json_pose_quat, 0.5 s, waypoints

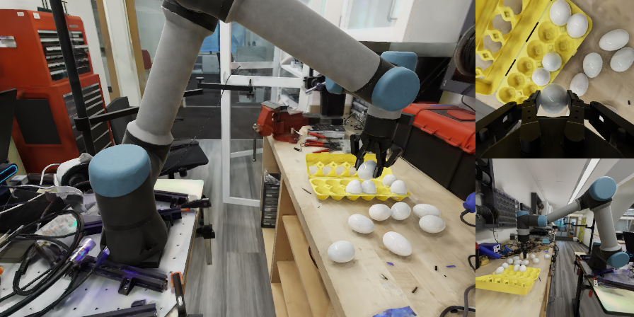R 620 139 128, 0 0 -100, 55 -84 0, 42. Camera 223 -465 455, 4 90 -44, 100 -4 2
{"arm": {"position": [0.620, 0.139, 0.128], "rotation": [0.002, 0.958, 0.287, 0.001], "gripper": 0.042}}

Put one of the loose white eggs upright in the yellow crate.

{"arm": {"position": [0.690, 0.164, 0.110], "rotation": [-0.016, 0.953, 0.065, 0.295], "gripper": 0.030}}
